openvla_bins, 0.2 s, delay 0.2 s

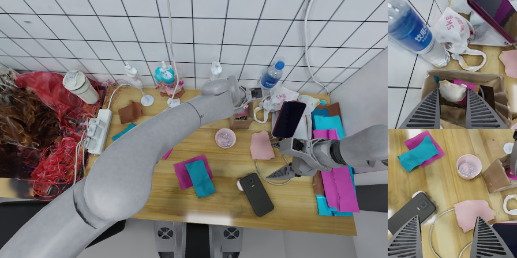R 285 117 658, -26 25 93, 28 -90 32, 114. L 205 -112 781, 39 -4 92, 12 99 -1, 54. Base. Camera 788, -3 -34 -94

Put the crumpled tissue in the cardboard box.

128 128 128 128 128 128 245 128 128 128 128 127 128 131 128 128 128
